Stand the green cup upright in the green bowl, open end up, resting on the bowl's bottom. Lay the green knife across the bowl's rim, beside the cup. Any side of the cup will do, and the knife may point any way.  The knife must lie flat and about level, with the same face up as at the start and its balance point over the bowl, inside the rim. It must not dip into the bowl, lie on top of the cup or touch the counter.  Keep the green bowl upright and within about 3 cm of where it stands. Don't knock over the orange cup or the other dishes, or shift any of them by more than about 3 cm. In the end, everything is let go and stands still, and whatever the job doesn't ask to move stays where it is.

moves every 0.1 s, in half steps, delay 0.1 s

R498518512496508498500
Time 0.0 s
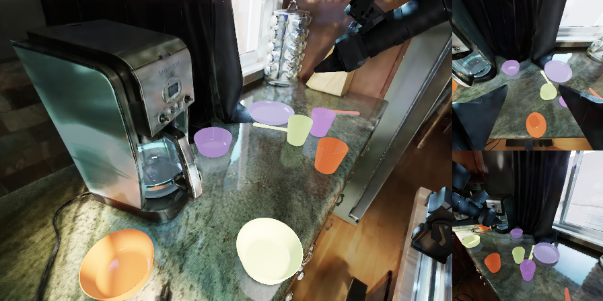C537 R556536379441563550565501576086

R494568544484528494500
R497630576474552488500
R509672592470570484500
R525682582474574482500
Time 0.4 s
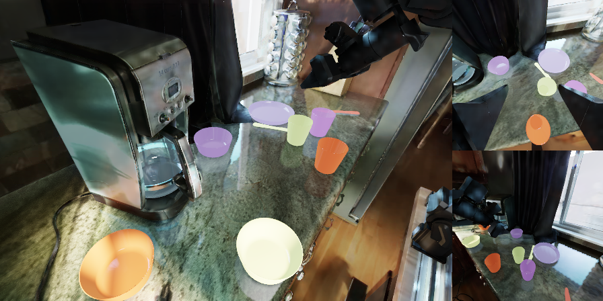C537 R556554388458573554581504558086

R533656560482562484500
R528602534490542490500
R514538514498518496500
R504506504
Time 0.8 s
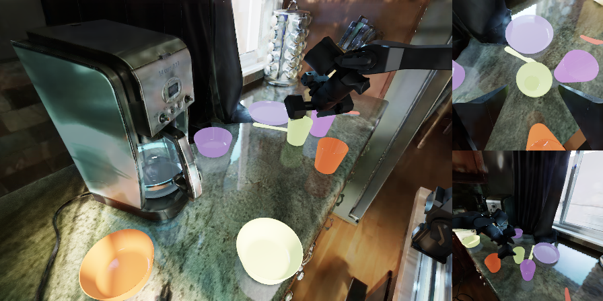C537 R562580399486582556597500524086

hold
hold
hold
R500510506
R496518512
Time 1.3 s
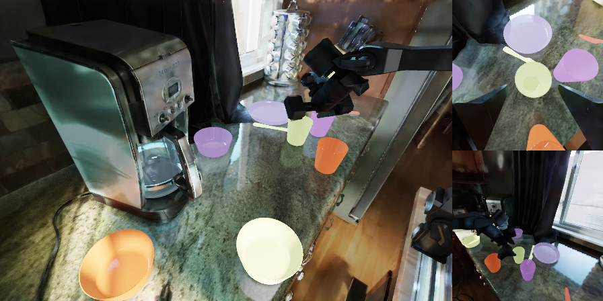C537 R562581399487581557597500523086

R496524516
R496524516
R498524516
R496524514
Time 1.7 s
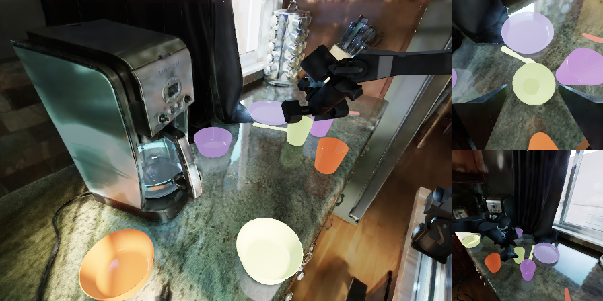C537 R561585402487581557597500523086

R496520514
R496518512
R498512508
R498510504
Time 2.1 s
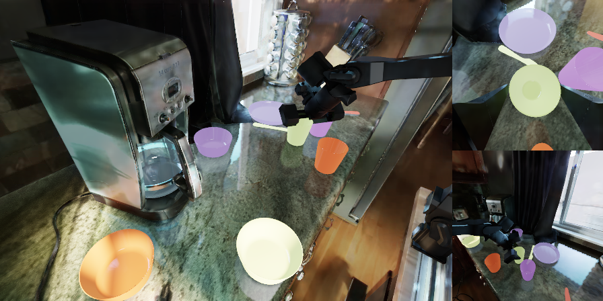C537 R561589404487581557597500523086

R498508504
R500506502498500500495
R500502502498500500495
R500500502500500500491
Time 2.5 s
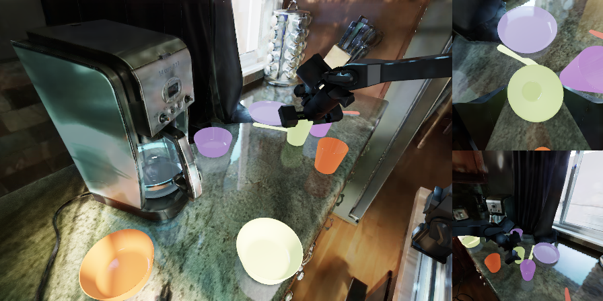C537 R561590405487582556597500523081

R500500500500500500491
R500502500500500498495
R500502500500500498491
R500500500500500500495
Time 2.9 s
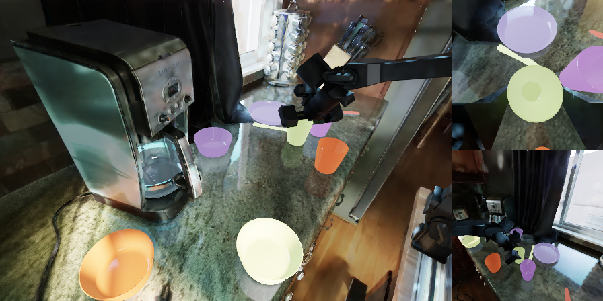C537 R561590405487582556597500523073

R500500500500500500495
R500488500500500500491
R500476500500500500495
R500468500500500500495
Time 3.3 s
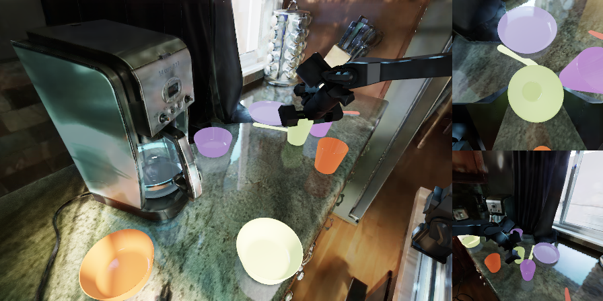C537 R561589405487582556597500523071

R500468500500500500495
R500468500500500500505
R500482500
R500494500
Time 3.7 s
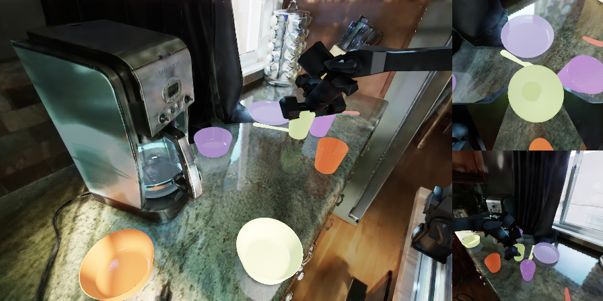C537 R561583405487582556597500523071

hold
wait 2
R490500492500496500500
R466498472500484500500
R431494441500466500500
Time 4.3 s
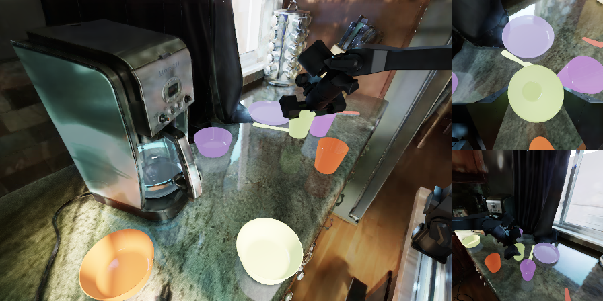C537 R559583404486582556597499525071

R401490405498450500500
R385488373498436498500
R380484341500428500500
R388482315500420500500
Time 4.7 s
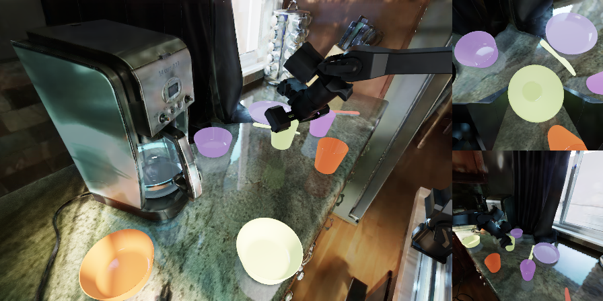C537 R539581383468583546581500558071

R404480297500418500500
R424480285500416500500
R450480283502418500500
R474480292502424502500
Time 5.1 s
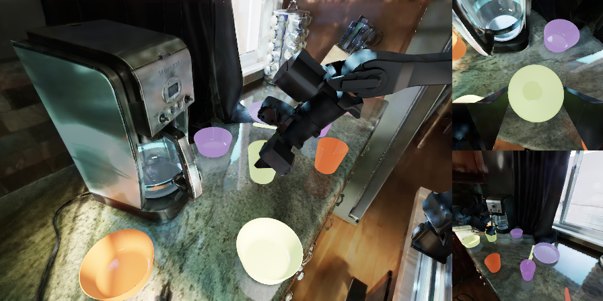C537 R521578342448583520536500593071

R494482314502432502500
R506484346500442502500
R511488386500456502500
R509492432500474502500
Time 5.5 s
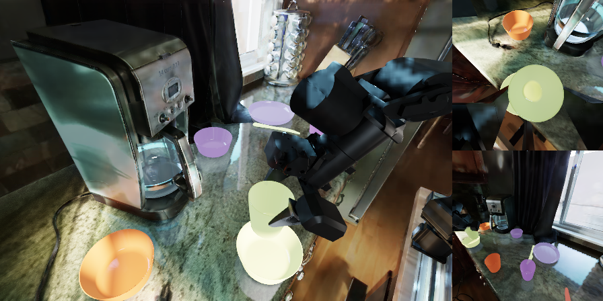C537 R520575307444582496492499600071

R506496474500490502500
R502498496
hold
hold
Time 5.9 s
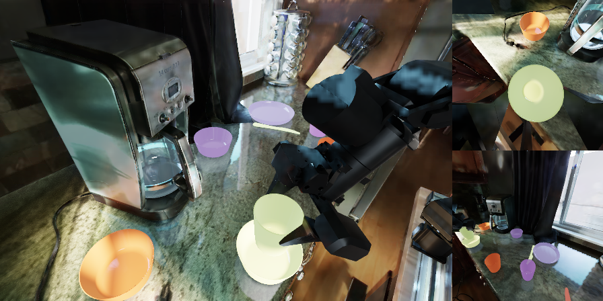C537 R521574302443582491484500599071

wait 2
R498510498500500500490
R498522496
R498528498
R498532498
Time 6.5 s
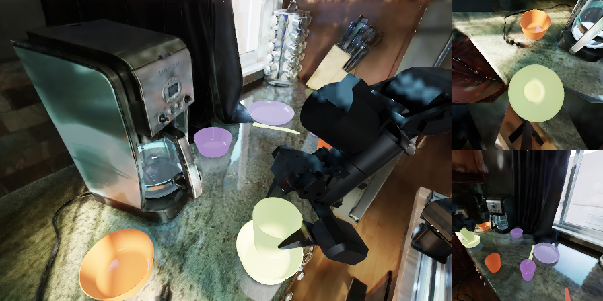C537 R521577301443582491483500599070

R498528498
R498530498
R498530498
R498528498
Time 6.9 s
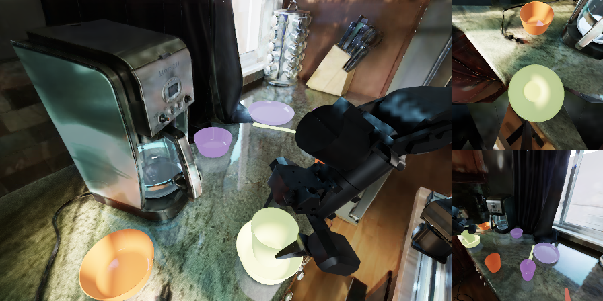C537 R520583301443582491483499599070

R498530498
R498530496
R498522498
R498512500
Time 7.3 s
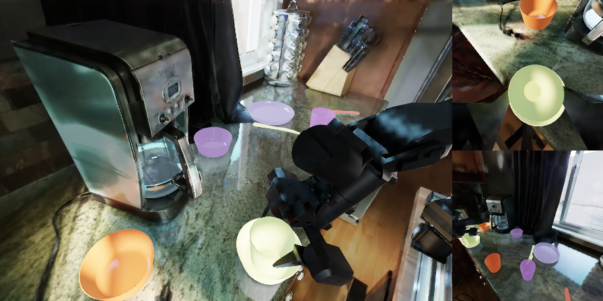C537 R520589300443582491483499599070

R500502500500500500516
R500500500500500500517
R500496500500500500512
R500494502
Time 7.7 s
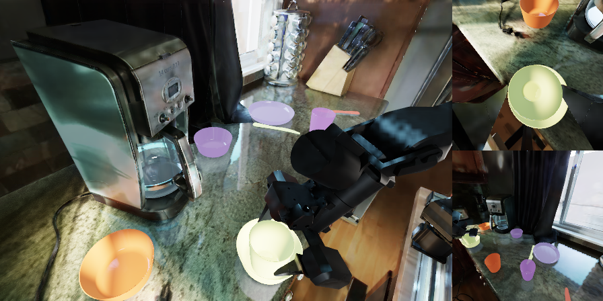C537 R520589300443582491483499599087

R500482502
R500474500
R500468500
R500468502
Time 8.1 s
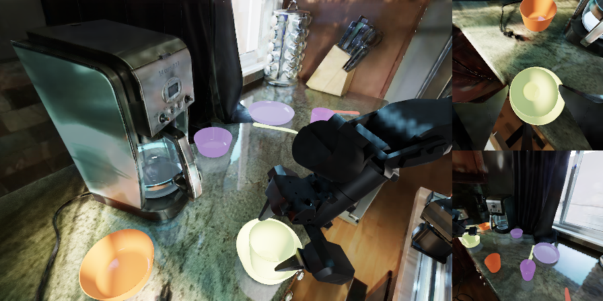C537 R520586300443582491483499599086

R502470502
R502470500
R500470500
R500474502
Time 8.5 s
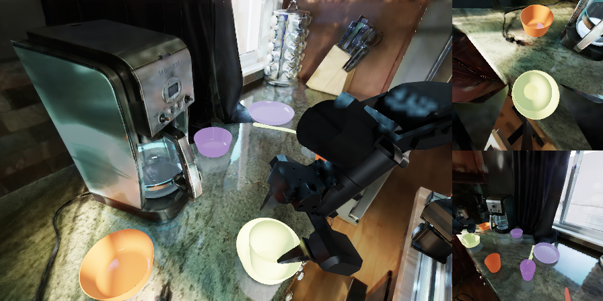C537 R520579300443582491484499599086

R500488502
hold
hold
hold
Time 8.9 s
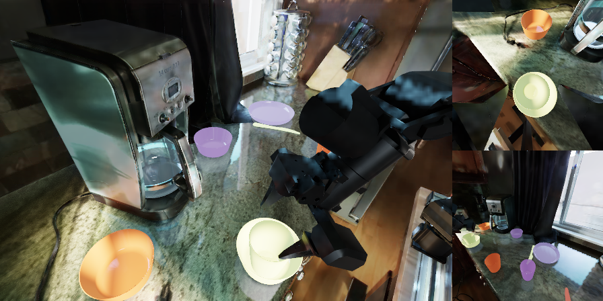C537 R520577300443582491484499599086

hold
R498500506500502500500
R490502530502504496500
R481504564506510494500
R477508598508514490500
R477512624510516488500
R484516654510518484500
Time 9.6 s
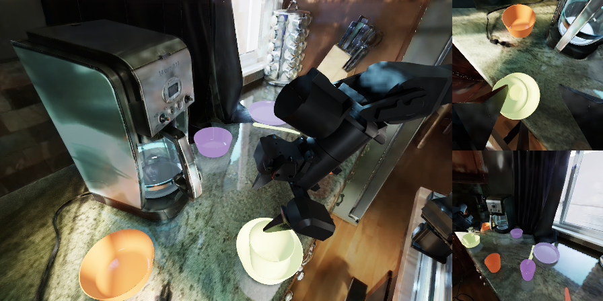C537 R516578315447585499491496600086

R494518674508520482500
R510520692506522480500
R532522700504522480500
R554526703500522480500
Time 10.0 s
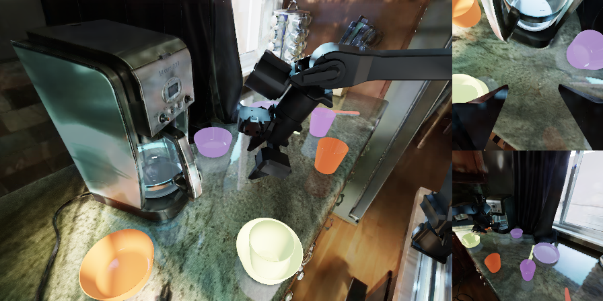C537 R516582351459591509505492600086

R574528699498522480500
R592528691496524482500
R608528673494522484500
R618526651492520486500
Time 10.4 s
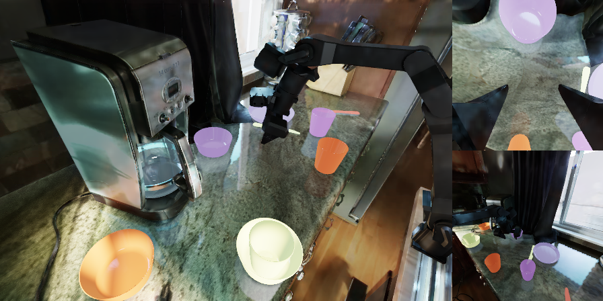C537 R532588390474596513520493598086

R617526629490518488500
R607522603492516492500
R595518577492512494500
R575514553494508496500
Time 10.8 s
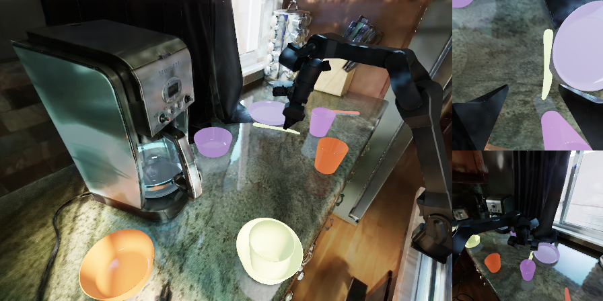C537 R555593414482598509532497595086

R542508532496504498500
R516502512
hold
hold
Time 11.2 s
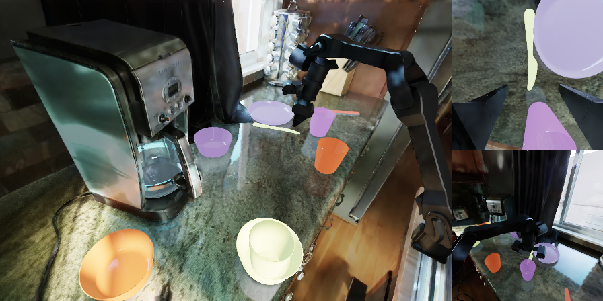C537 R563594420484598507534499594086

hold
hold
R498512502500500500460
R494524502500500502460
R492528504500502502473
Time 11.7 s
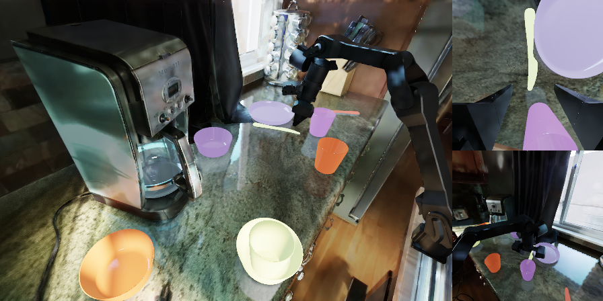C537 R563595420483598507534499594060

R492528502500500500494
R494528502500500500506
R494532502
R494530504
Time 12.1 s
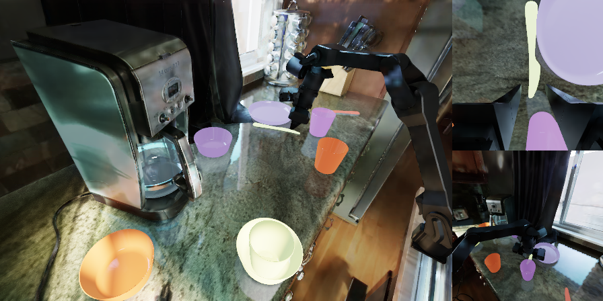C537 R561601420483598507534499594041

R496522504
R498516502
R498514500
R500508500500500500460
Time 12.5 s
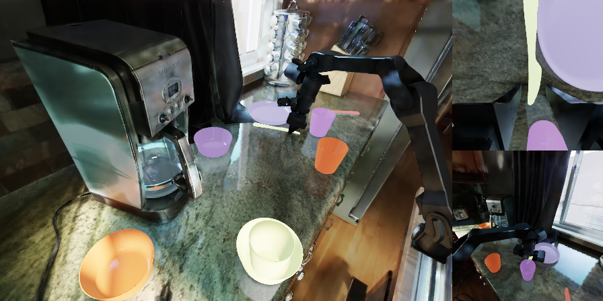C537 R561605421483598507534499594041

R500504500500500500460
R500502500500500498473
R500502502500500500483
R500502500500500500483
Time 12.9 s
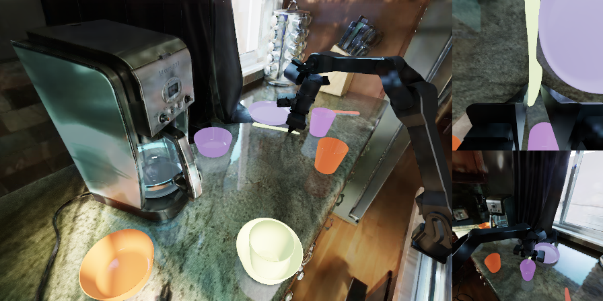C537 R560606421482598507534500594017

R502502500500500500483
R500492494
R498482488
R496474484
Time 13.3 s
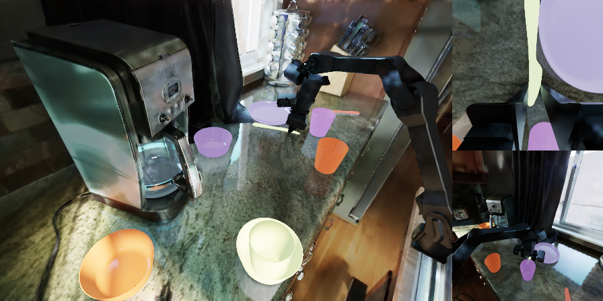C537 R560605420482598507534500594017

R494472484
R494472484
R496480488
R496480488
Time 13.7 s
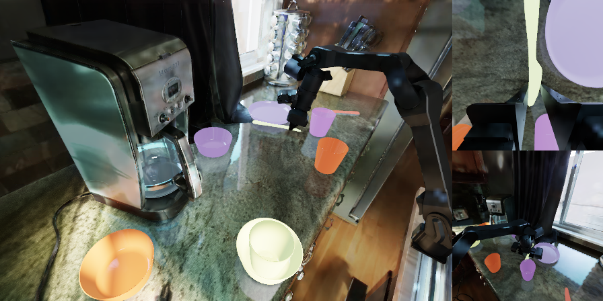C537 R559600417483598507534499594017

R496476486
R494472484
R494472484
R494472484
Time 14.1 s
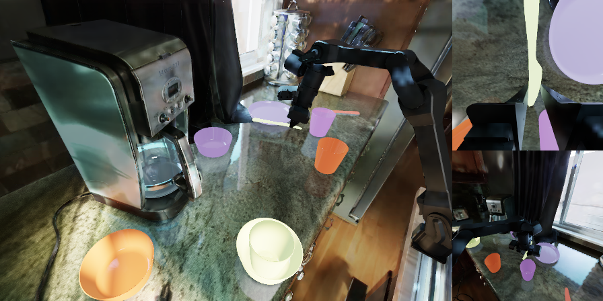C537 R558596414483598507534499594017

R496480490
R498488496
R498496500
hold
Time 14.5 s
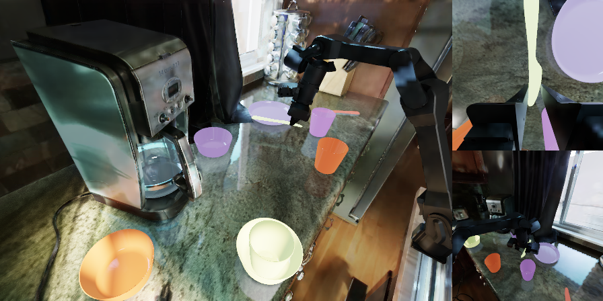C537 R558593412483598507534499594017

hold
hold
hold
R494498492
R474494470500498500490
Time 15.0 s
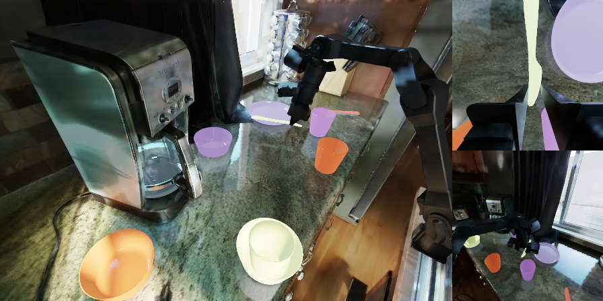C537 R557593412483598507534499594017

R447492439500492500490
R427490407500488500490
R417486379500484500490
R416486353498482500490
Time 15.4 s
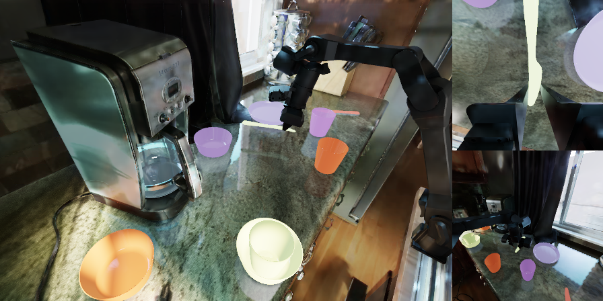C537 R547591398483598506528499596017

R424488333498480500490
R436488321500480500490
R454488315500480500490
R474492314498480500490
